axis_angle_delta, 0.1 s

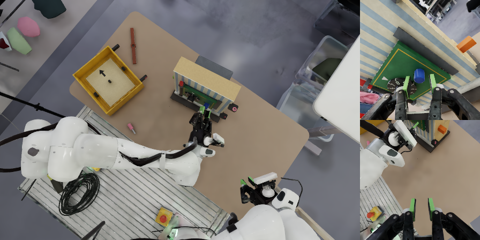R 424 -386 307, 20 48 -86, 81 -58 -14, 23. L 580 -87 191, 93 34 -16, 13 -69 -71, 36. Camera 361 -111 1267, 11 8 -99, 59 -81 0

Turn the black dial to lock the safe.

right position: 0.0 0.0 0.0; rotation: -0.90 -0.09 -0.42 0.1; gripper: 2.3
left position: -2.3 0.6 0.5; rotation: -0.94 0.35 -0.02 1.0; gripper: 3.6
